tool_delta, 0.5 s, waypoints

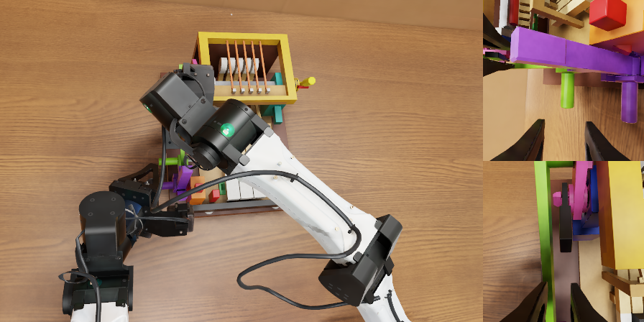R 68 711 283, -5 88 48, 100 1 9, 20. L 13 739 183, 35 50 79, 9 82 -56, 30. Camera 860, 22 93 28, 97 -23 0

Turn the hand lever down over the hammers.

R507497487502503502501 L504502499500503502501
